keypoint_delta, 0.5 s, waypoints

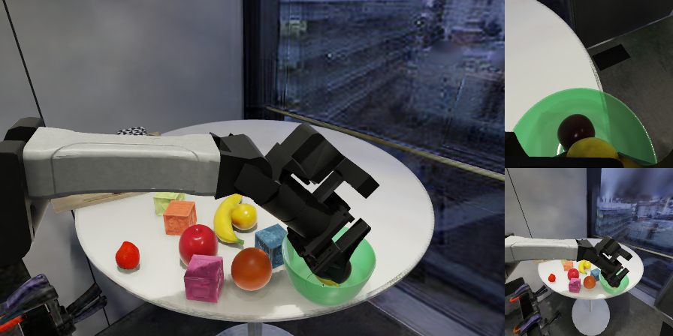R 122 388 384, 68 71 19, 30 -2 -95, 53. Camera 455, 0 48 88, 100 0 0

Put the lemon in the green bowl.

R498500503504498492496501517
